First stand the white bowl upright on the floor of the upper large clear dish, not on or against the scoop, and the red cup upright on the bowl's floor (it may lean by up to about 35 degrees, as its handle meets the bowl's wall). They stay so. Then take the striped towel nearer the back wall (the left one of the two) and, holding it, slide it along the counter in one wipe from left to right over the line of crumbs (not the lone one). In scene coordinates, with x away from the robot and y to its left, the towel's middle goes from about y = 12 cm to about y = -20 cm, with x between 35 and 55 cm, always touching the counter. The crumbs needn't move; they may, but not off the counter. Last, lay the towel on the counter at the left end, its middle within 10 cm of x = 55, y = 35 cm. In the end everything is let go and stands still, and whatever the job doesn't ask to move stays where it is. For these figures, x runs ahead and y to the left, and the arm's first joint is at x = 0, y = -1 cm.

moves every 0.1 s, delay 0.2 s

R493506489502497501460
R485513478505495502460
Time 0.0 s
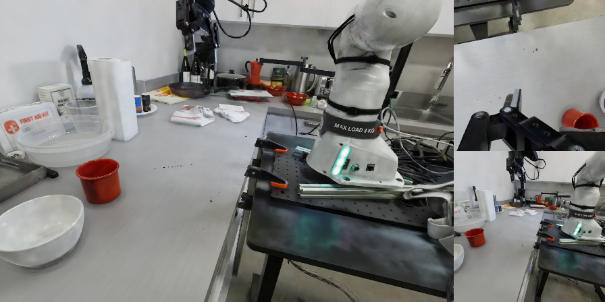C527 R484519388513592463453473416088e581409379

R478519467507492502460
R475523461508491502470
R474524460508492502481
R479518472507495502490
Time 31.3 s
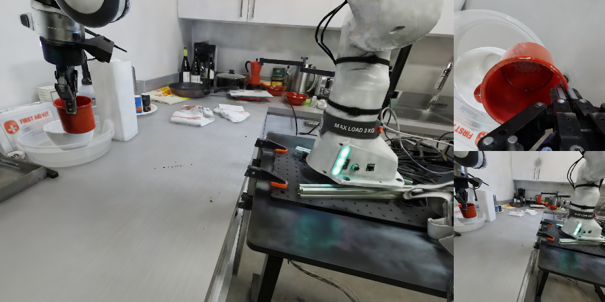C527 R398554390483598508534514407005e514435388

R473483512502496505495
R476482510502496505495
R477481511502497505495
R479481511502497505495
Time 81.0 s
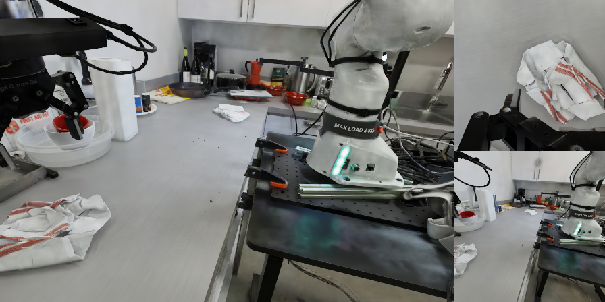C527 R433549324505599509454511412088e523427368

done
